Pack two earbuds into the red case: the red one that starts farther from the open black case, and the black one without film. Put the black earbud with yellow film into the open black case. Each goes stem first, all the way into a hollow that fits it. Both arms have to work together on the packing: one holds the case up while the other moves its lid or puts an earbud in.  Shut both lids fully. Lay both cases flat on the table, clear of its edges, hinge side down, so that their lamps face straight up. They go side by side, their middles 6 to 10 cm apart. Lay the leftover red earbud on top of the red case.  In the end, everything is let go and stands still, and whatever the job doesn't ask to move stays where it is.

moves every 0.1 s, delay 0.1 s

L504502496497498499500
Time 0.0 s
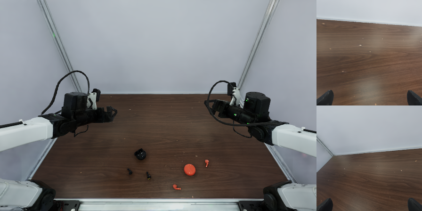C540 R564606382452523584584539537094 L442619382534551579594475475095

L509504492494495499500
L520509482487489498500
L529511475482483497500
L536511469477476497492
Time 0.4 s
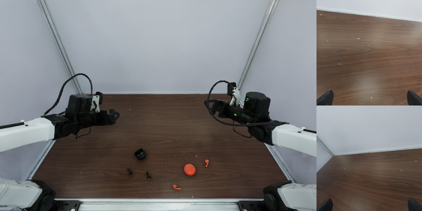C540 R564606382452523584584539537094 L447623377532557575594473480095

L536512467475470497492
L532516464473465498489
L528520460472463499494
L528522457470461500493
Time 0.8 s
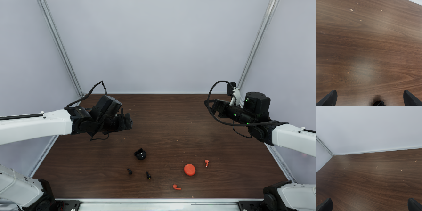C540 R564606382452523584584539537094 L464627366521574564595469504084

L529522453470461500500
L528524454471462501500
L524527455472463502500
L513529464477470503500
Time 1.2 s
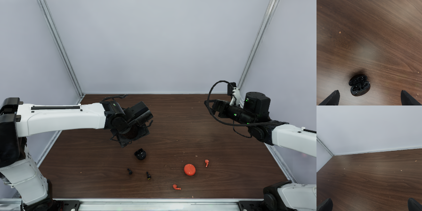C540 R564606382452523584584539537094 L480635352503591542586476544079

L506528473482477502500
L497521482488485502500
L497512490493491501500
L497504495496495501500
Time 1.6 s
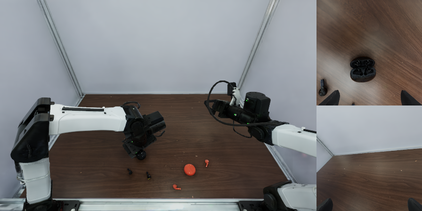C540 R564606382452523584584539537094 L483643347496595530578484561079

L497502497498497502500
L497501497498498502500
L497501497498499502500
L497500498498499502500
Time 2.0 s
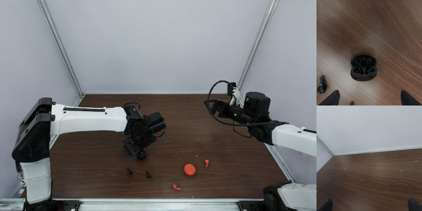C540 R564606382452523584584539537094 L483644347496596529576484563079

L497500498498500503500
L497500498
L498499498
L499497499
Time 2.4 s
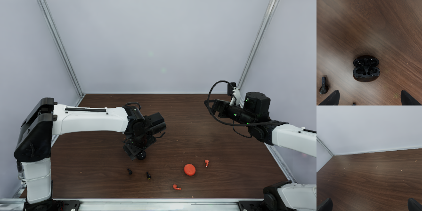C540 R564606382452523584584539537094 L482645346494596527576486564079

L500497500
L501498501
L501498501
hold
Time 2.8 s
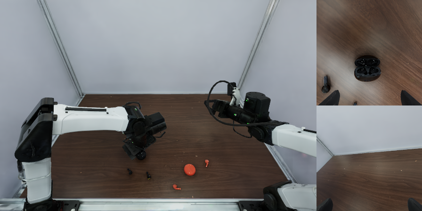C540 R564606382452523584584539537094 L482644346494596527576487564079

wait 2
L501503500
L501506500500500501500
L501514501499500503500
L502522501498500505500
L502526502497499506500
L502524502497499505500
